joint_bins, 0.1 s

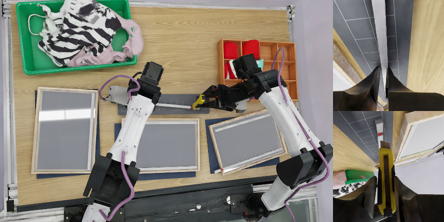R joints 15 129 108 -74 -35 108, 385 -70 91, -22 54 -81, -97 -1 26, 28. L joints -23 126 98 -61 0 -107, 389 109 16, -1 0 -100, 100 -9 -1, 9. Camera 304 199 864, 7 -18 -98, -2 -98 18

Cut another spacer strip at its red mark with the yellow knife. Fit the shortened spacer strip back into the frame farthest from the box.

128 129 128 128 128 128 0 128 128 128 128 128 128 0
